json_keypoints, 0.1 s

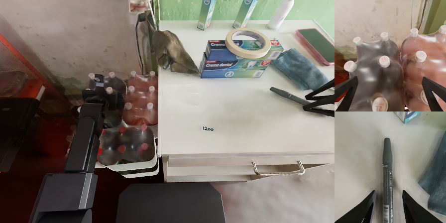R 435 -359 16, 31 50 -81, 81 -58 -5, 41. L 609 272 -172, 84 9 -53, 1 -99 -15, 99. Base. Camera 218 25 341, 51 -1 -86, -1 -100 1
{"right": {"points": [397.4, -419.6, 113.0, 409.8, -341.5, 17.7, 459.6, -376.8, 14.8]}, "left": {"points": [508.4, 261.9, -107.5, 609.8, 213.5, -180.3, 608.7, 331.3, -162.9]}, "base": [0.0, 0.0, 0.000]}

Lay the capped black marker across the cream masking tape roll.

{"right": {"points": [397.0, -419.5, 112.5, 414.5, -345.0, 16.9, 454.0, -373.0, 14.6]}, "left": {"points": [508.4, 261.9, -107.4, 609.7, 213.6, -180.4, 608.6, 331.3, -163.0]}, "base": [0.0, 0.0, -0.001]}
